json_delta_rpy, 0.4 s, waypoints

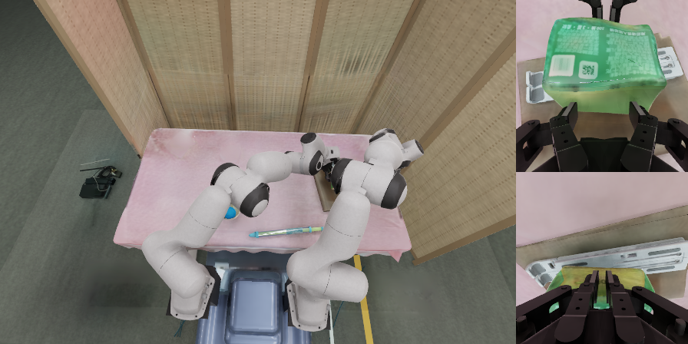R 547 -495 86, 2 51 -86, -100 3 0, 10. L 550 -367 88, 0 -51 -86, -100 -2 1, 60. Camera -171 -36 1248, 52 4 -85, 8 -100 1

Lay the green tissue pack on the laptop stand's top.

{"right": {"position": {"x": -1.3, "y": -8.1, "z": 0.0}, "rotation": {"roll": 1.0, "pitch": 0.2, "yaw": 0.9}, "grip": 0.11}, "left": {"position": {"x": 1.3, "y": -15.9, "z": 2.0}, "rotation": {"roll": -0.5, "pitch": -0.4, "yaw": 0.9}}}
